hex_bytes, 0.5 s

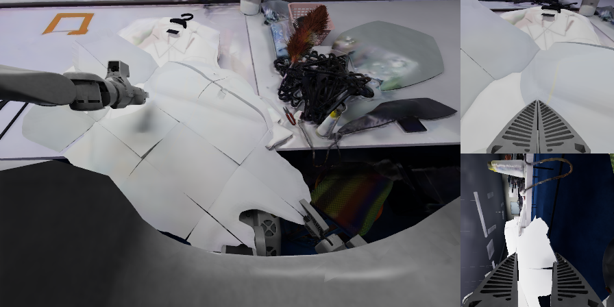R 246 660 161, -43 16 89, 7 99 -15, 68. L -348 539 587, -1 70 71, 100 0 1, 0. Base. Head 0 60. Camera 653, 0 87 50, 100 1 0

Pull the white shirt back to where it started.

8077817DB83380A8087AE802800800800800800FFF800800800800800
